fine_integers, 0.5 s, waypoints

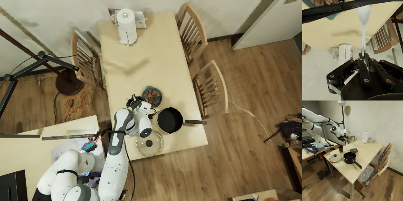R 475 344 277, -6 80 -60, -100 -6 2, 12. Camera 509 37 1368, 7 22 -97, 96 -27 1
47519,34382,27746,-17191,16380,8803,1161

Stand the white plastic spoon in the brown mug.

40562,26731,28054,-18874,15294,8976,0
